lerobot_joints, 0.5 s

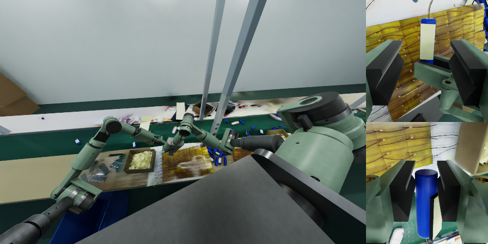R joints 130 -91 -116 -102 23 105 -104, 481 -67 145, 33 25 -91, 31 88 35, 18. L joints 39 100 -60 -79 -50 87 -38, 528 -38 201, -7 -59 -80, -40 -72 57, 39. Torso joints 688. Base. Head -24 45. Camera 101 -23 811, 65 -28 -71, -40 -92 0
{"right_j1.pos": 130.2, "right_j2.pos": -91.4, "right_j3.pos": -115.8, "right_j4.pos": -102.0, "right_j5.pos": 22.6, "right_j6.pos": 105.3, "right_j7.pos": -104.2, "right_grip.pos": 24, "left_j1.pos": 39.4, "left_j2.pos": 100.1, "left_j3.pos": -59.7, "left_j4.pos": -79.0, "left_j5.pos": -50.5, "left_j6.pos": 87.4, "left_j7.pos": -37.7, "left_grip.pos": 52, "t1.pos": 688.0, "forward.pos": 0.0, "left.pos": 0.0, "turn_left.pos": 0.0, "pan.pos": -23.9, "tilt.pos": 44.9}

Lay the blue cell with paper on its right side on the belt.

{"right_j1.pos": 131.1, "right_j2.pos": -91.7, "right_j3.pos": -116.7, "right_j4.pos": -101.5, "right_j5.pos": 22.3, "right_j6.pos": 105.5, "right_j7.pos": -105.1, "right_grip.pos": 0, "left_j1.pos": 39.3, "left_j2.pos": 99.2, "left_j3.pos": -56.8, "left_j4.pos": -77.6, "left_j5.pos": -51.8, "left_j6.pos": 84.4, "left_j7.pos": -38.2, "left_grip.pos": 47, "t1.pos": 688.0, "forward.pos": -0.1, "left.pos": -0.1, "turn_left.pos": 0.0, "pan.pos": -23.9, "tilt.pos": 44.9}
